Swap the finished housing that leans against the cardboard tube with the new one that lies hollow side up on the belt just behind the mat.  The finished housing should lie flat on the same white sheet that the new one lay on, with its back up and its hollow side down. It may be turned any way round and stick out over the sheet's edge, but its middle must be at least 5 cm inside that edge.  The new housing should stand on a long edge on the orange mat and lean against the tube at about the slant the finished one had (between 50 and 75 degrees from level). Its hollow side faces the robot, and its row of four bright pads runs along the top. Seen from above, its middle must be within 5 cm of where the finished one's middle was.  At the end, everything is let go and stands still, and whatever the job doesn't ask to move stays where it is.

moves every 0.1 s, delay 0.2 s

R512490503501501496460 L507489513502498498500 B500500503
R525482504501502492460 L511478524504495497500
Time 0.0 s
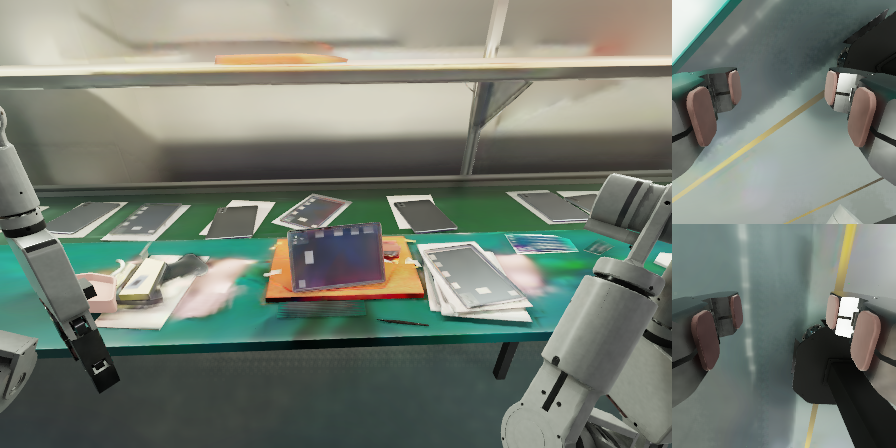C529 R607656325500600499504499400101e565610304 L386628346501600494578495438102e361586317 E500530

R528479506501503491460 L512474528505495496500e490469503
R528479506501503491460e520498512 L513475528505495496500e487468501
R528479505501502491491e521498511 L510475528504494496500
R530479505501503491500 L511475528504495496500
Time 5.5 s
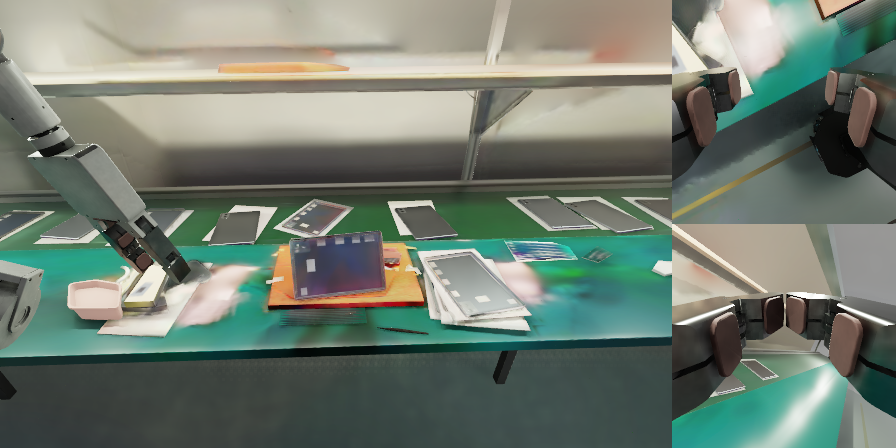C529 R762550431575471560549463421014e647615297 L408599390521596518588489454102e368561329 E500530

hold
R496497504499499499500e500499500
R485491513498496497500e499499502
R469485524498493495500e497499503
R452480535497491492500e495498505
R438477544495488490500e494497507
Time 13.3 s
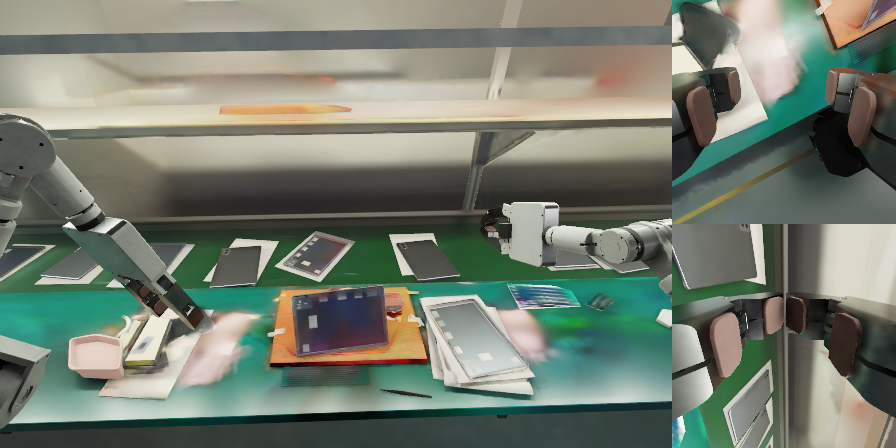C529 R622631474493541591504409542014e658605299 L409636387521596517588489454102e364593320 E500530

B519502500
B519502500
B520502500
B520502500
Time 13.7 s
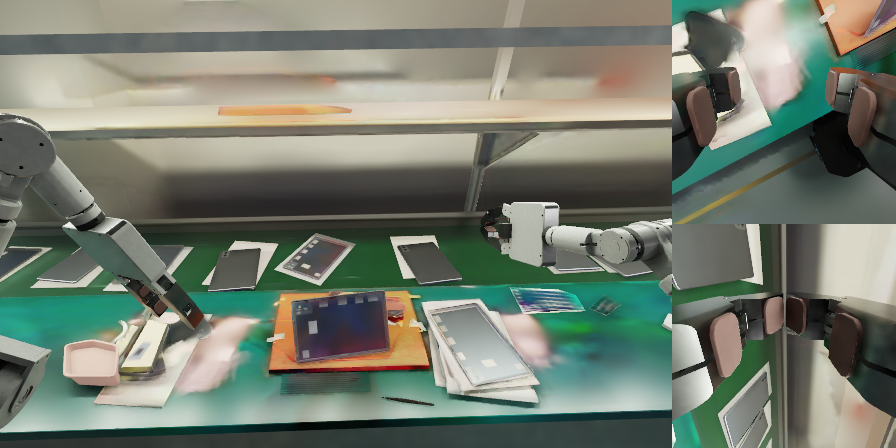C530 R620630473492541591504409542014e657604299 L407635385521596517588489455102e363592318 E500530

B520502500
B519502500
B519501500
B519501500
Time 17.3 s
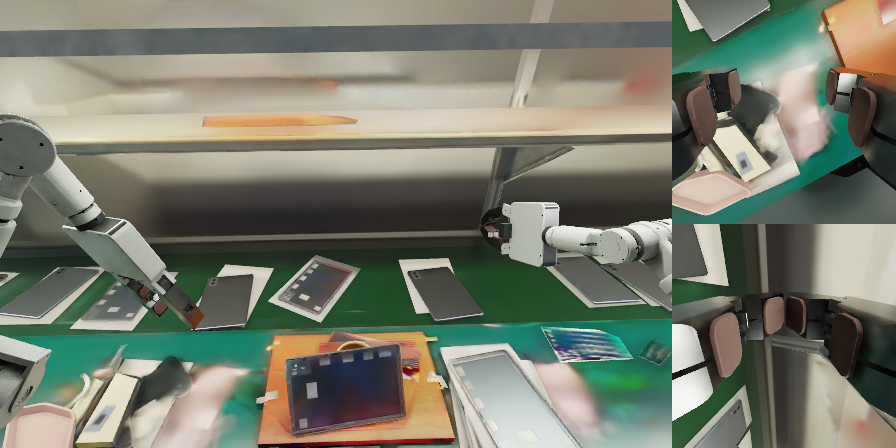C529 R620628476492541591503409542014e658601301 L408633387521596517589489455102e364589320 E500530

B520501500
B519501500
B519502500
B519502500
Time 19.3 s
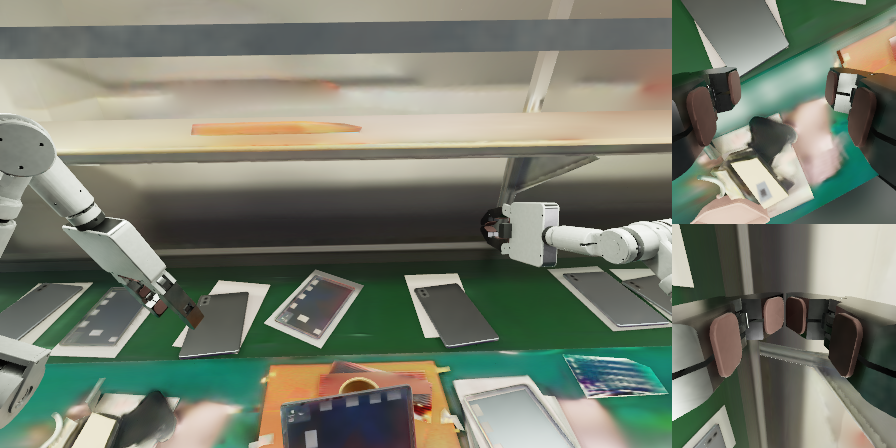C529 R619630475492541591504409542014e656603301 L406635386521596517588489455102e362591319 E500530

B519501500
B519502500
B520502500
B520502500
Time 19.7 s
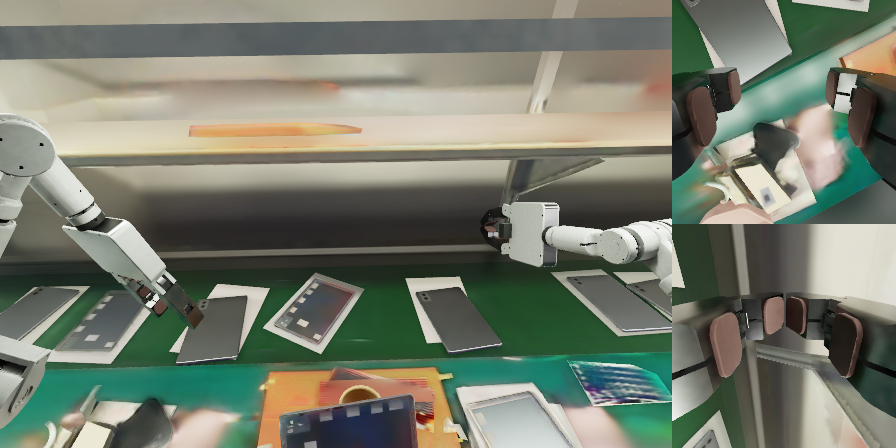C530 R619630474492541591503409542014e657603300 L407635384521596518589489455102e362591317 E500530

B520502500
B519502500
B519502500
B519502500
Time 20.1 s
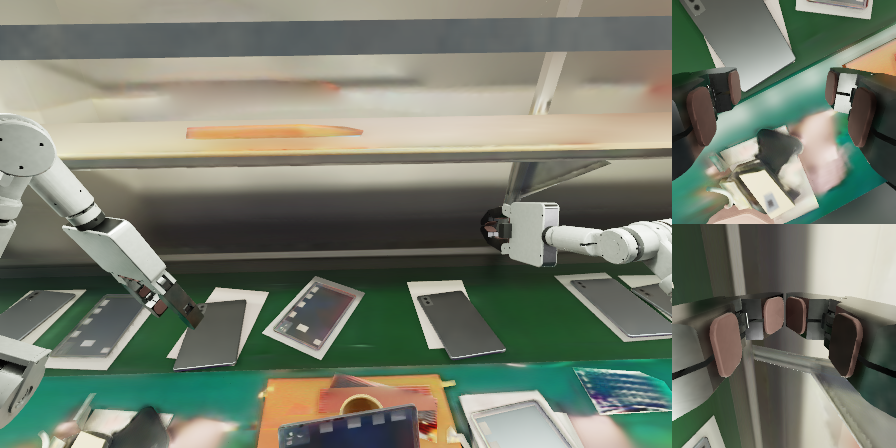C530 R620629473492541591504409542014e657603298 L407634384521596517588489454102e363591318 E500530

B514501500
B509501500
hold
hold
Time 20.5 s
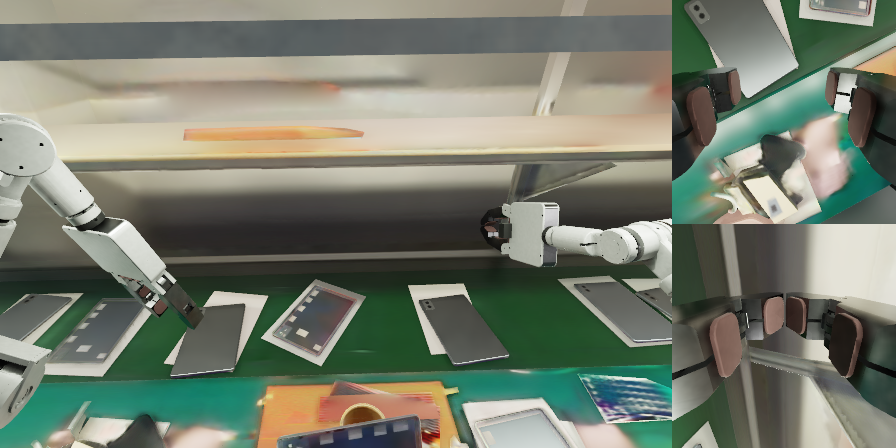C529 R618633475492541591504409542014e655606301 L405638387521596517588489455102e361594320 E500530

hold
hold
E500622
E500622
E500577
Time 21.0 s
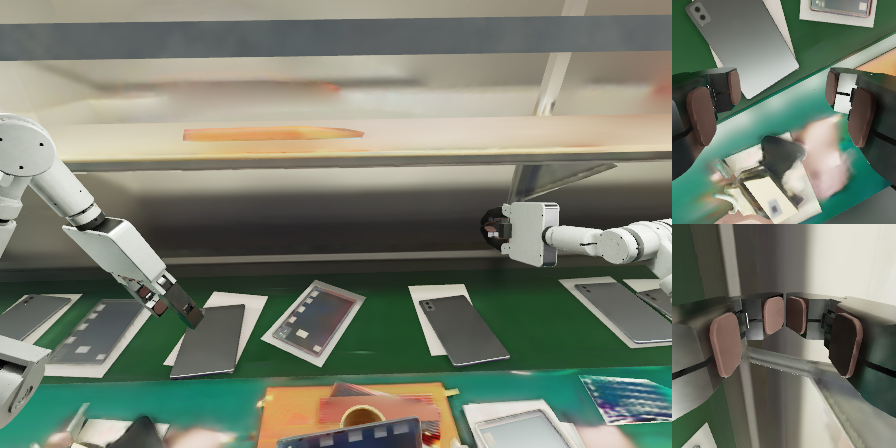C529 R619633475491541591503409542014e659606301 L408638384521596518589489456102e364594316 E500533

E500520
hold
hold
L502501503e500500500
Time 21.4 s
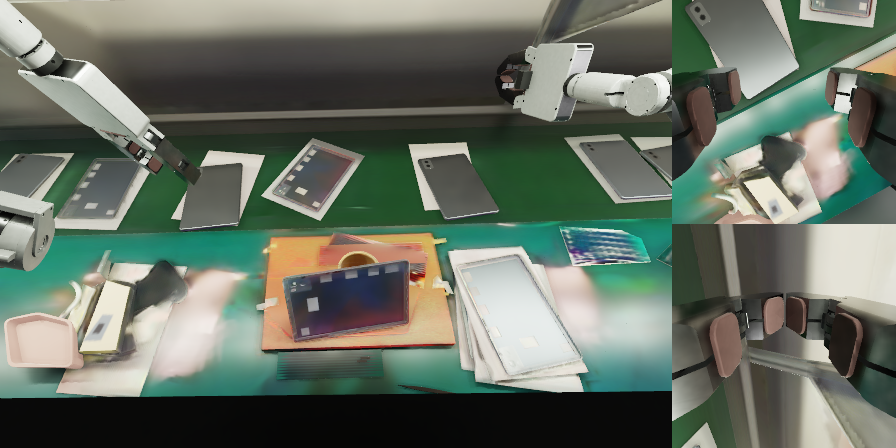C556 R621628471491541591503409542014e660601297 L409633380521596518589489455102e365589313 E500554

L508507510501499499500e501503500
L514515518502497498500e503508498
L520522526503496498500e504512497
L526528533505496497500e505515496
L529533537506496497500e506519495
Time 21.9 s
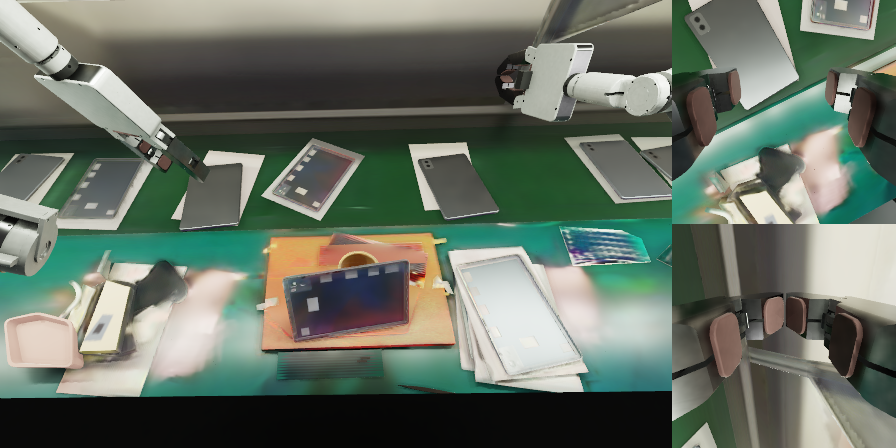C556 R621628471491541591503409542014e660601297 L413637387522595521590489458102e366591312 E500554

L533537540507496497500e508520494
L536539541508496497500e508522493
L538540539509497496500e508523492
L539539535509499497500e508524490
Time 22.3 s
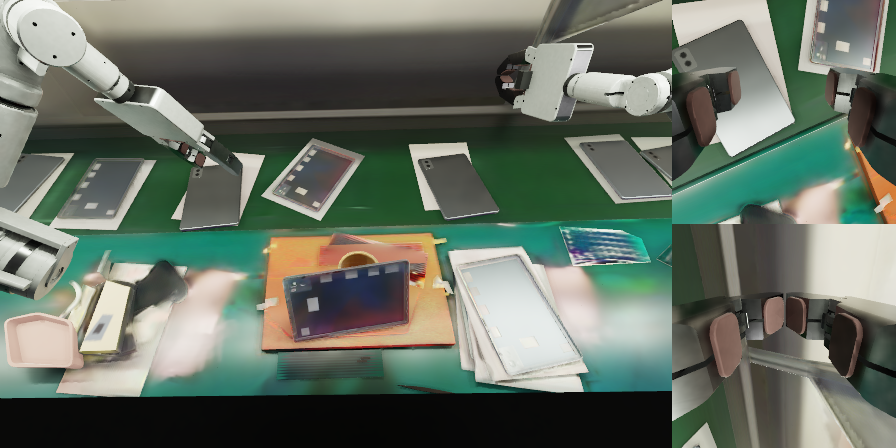C556 R621628471491541591503409542014e660601297 L426651405524591533592489463102e369599310 E500554

L542537531509500497500e510522491
L543534525509501496500e508522489
L544530519509502496500e507521489
L541527512508503497500e507518489
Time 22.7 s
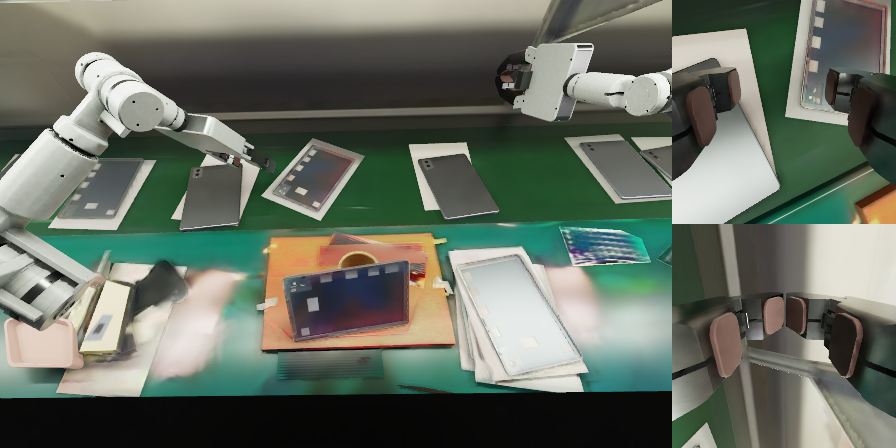C556 R621628471491541591503409542014e660601297 L444666421529584547592489463102e373609307 E500554

L540523507507504496500e506516490
L533518502505503497500e505513492
L525512500504502498500e505509494
L515507499502502499500e502505496
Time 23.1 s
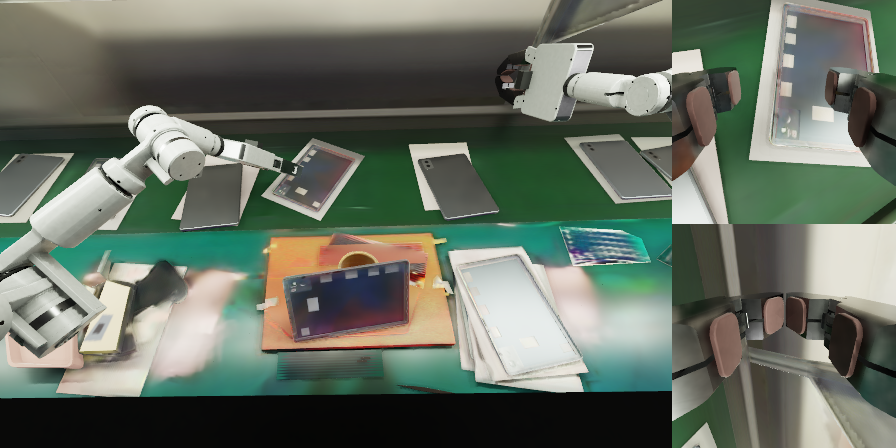C556 R621628471491541591503409542014e660601297 L461676427535576555590489457102e375616303 E500554

L505503499e501501499
hold
hold
hold
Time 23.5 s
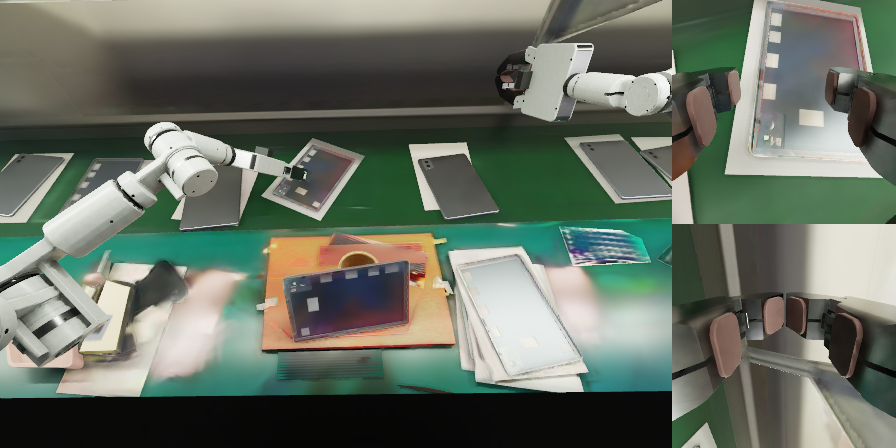C556 R621628471491541591503409542014e659601297 L467679427537574556589489455102e377618301 E500554

hold
R486509498498499500500e494501504
R450531492493496499500e480504514
R407556482488494498500e461508524
R378568468485494496500e444511530
R367569453484494494500e432511530
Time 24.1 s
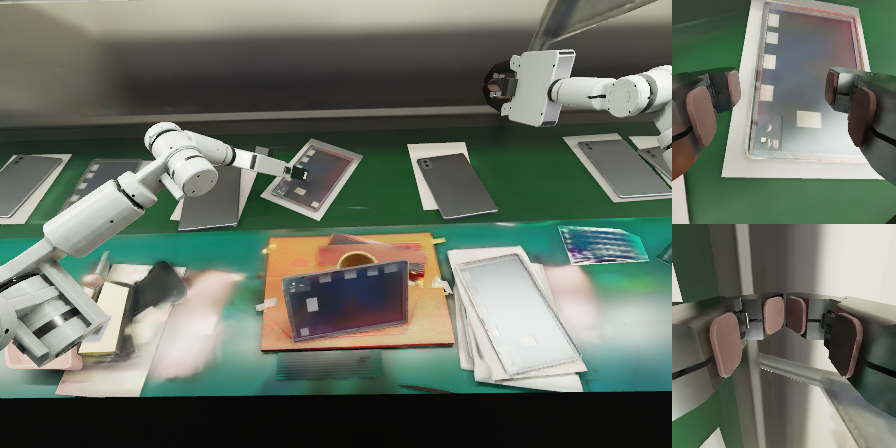C556 R608638468489548587501413548014e653603300 L467679427537574556589489455102e377618301 E500554

R368559444486495493500e424511525
R384544440489497493500e425509517
R402527443494498493500e431507510
R425512454497499495500e445505504
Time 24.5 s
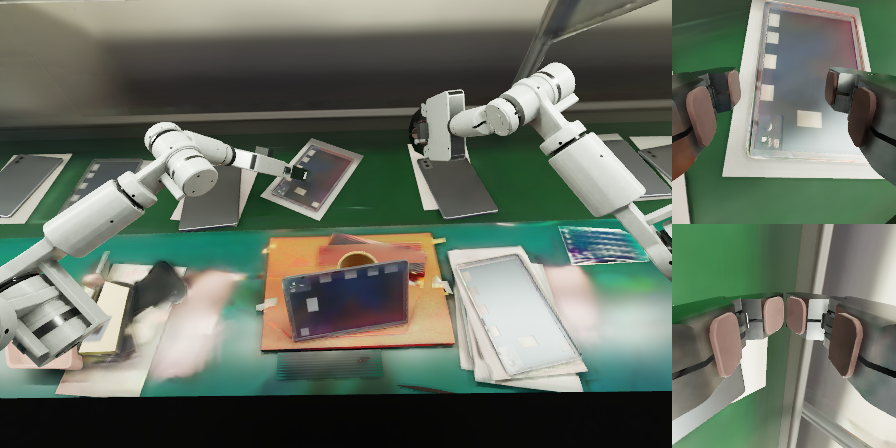C556 R556666448490567573491426567014e626607311 L467679427537574556589489455102e377618301 E500554

R455505471e465502501
R481500489e487500500
R497499499
hold
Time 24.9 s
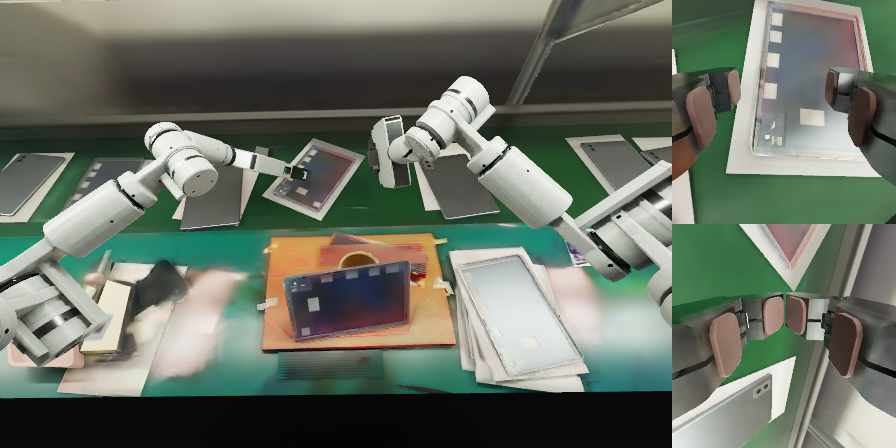C554 R531669431493571570485430569014e608607314 L468677426537574557589489456102e379616300 E500554

hold
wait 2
R483512487500501498500e482504497
R446532457500503496500e447515487
R416536433502503496500e424520475
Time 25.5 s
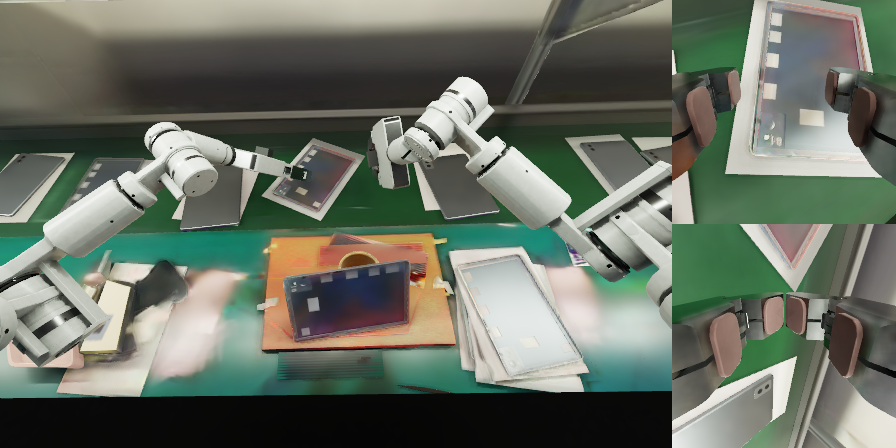C554 R531670431494571570485430570014e605608313 L468677426537574557589489456102e379616300 E500554

R426521441503501498500e438515476
R459506470e472506488
R492501494
hold
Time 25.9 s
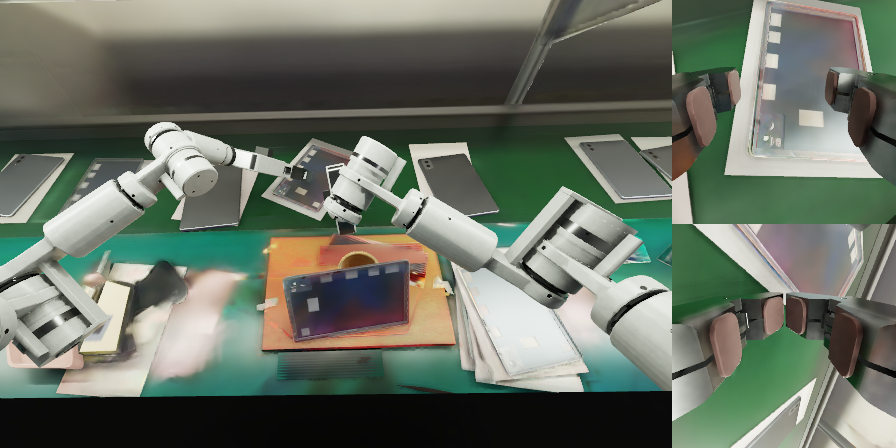C554 R504681409499569572485429568014e583614306 L467677426537574557589489456102e379616300 E500554

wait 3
L501501500
hold
L501501501
L501502501500501499500
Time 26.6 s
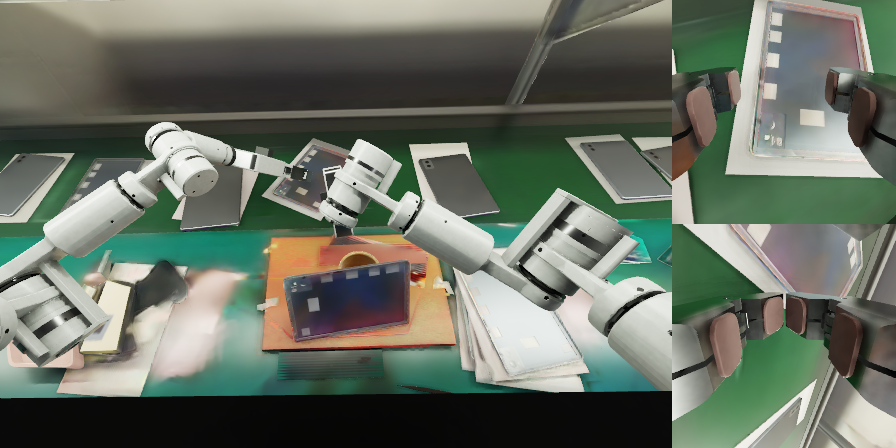C554 R503681408499569572485428568014e582614305 L468677426537574557589489456102e379616300 E500554

L501502501
L501502501
L500502501
L501502501500501500500
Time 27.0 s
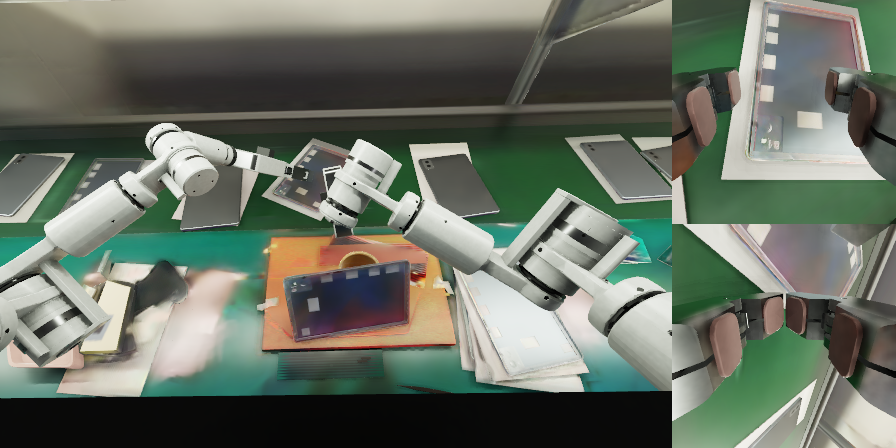C554 R503681408499569572485428568014e582614305 L469678427538573556589489455102e379616300 E500554

hold
L501501501
L501501501
L501501500
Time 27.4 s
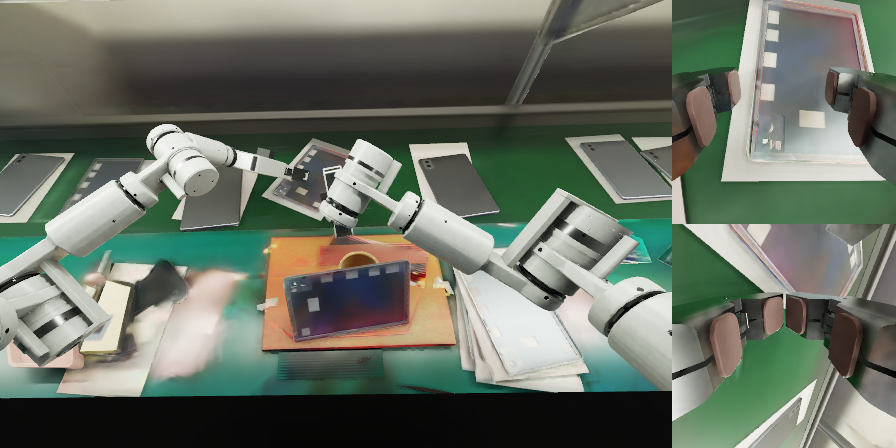C554 R503681408499569572485428568014e582614305 L469679427538573556588489454102e379616300 E500554

L501501499
L501502499
L502501499
L502501499
L502501499
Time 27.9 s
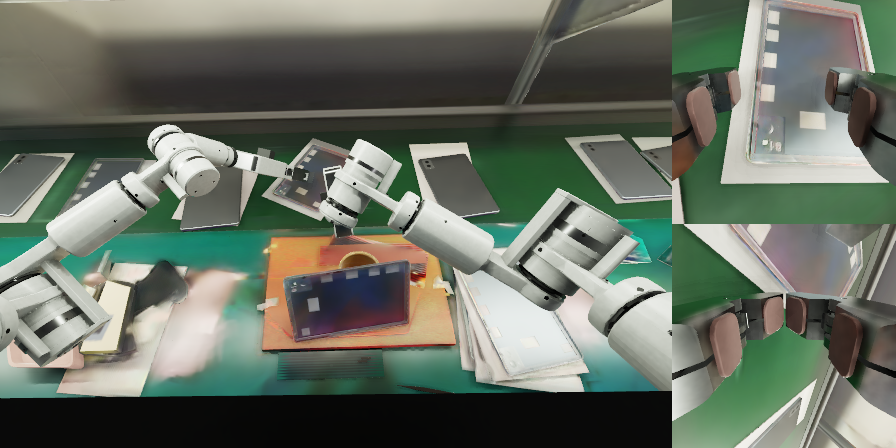C554 R503681408499569572485428568014e582614305 L469679427538573556588489454102e379616300 E500554

L502501499
L502501499
L501501499
L501502499
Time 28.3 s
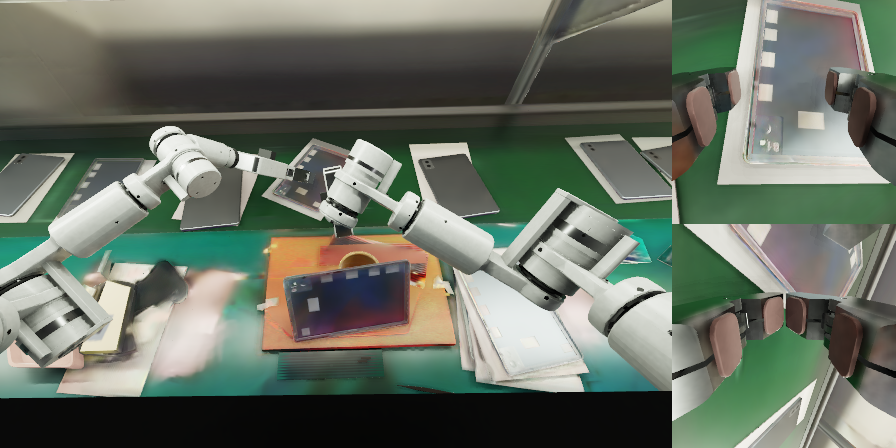C554 R503681408499569572485428568014e582614305 L470680427538573556588489454102e380617300 E500554

L502502499
hold
L501500500
L501501500
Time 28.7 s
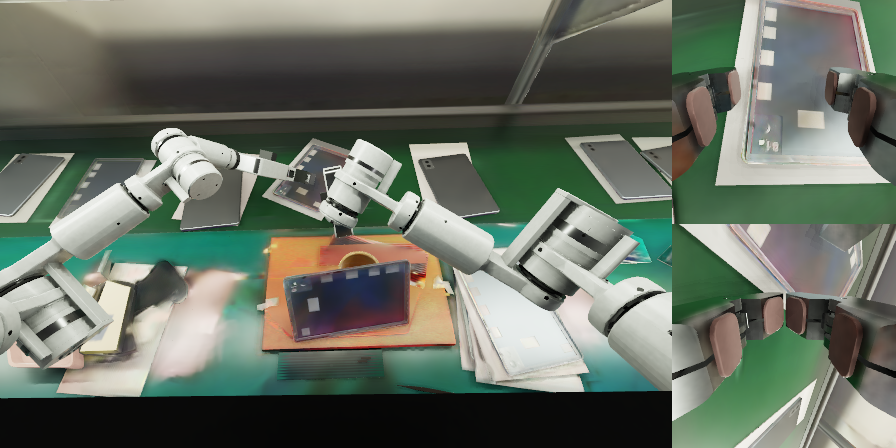C554 R503681408499569572485428568014e582614305 L470680427538573556588489454102e380617300 E500554

L501501499
L500501499
L500502500
hold
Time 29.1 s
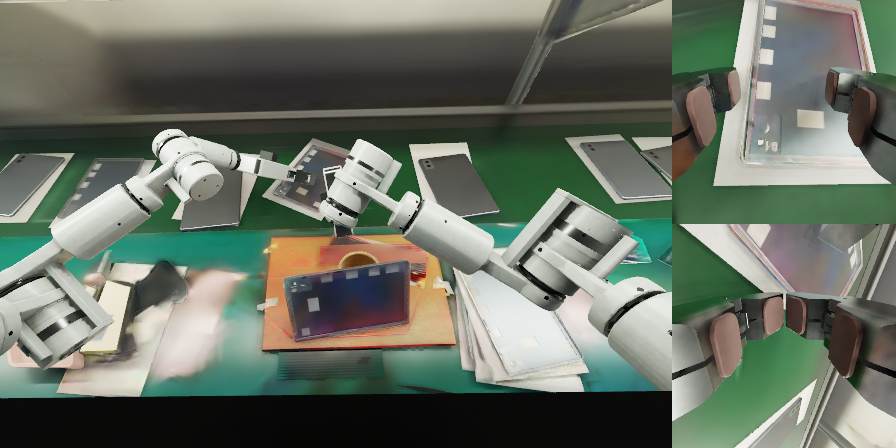C554 R503681408499569572485428568014e582614305 L470681427538573556588489454102e380617300 E500554

L501501500
L501502500
L500500500
hold
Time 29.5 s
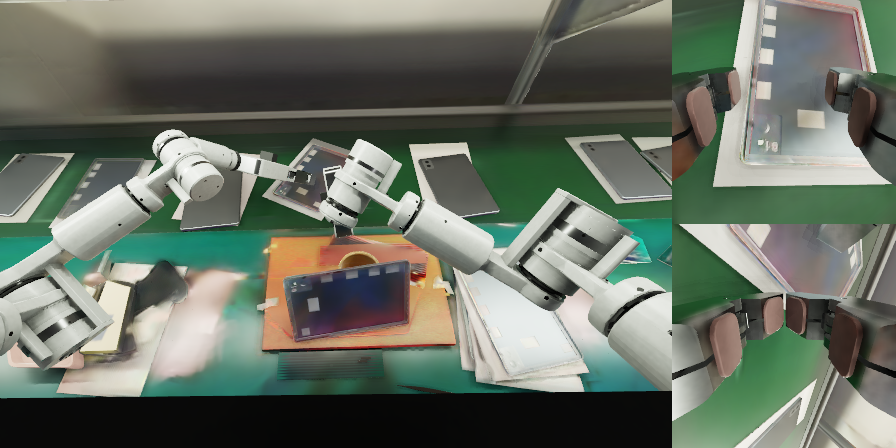C554 R503681408499569572485428568014e582614305 L470681427538573556588489454102e380617299 E500554

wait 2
R497503501e498500499
R493509504e493500497
R494511504e493500497
R496505501e497500499
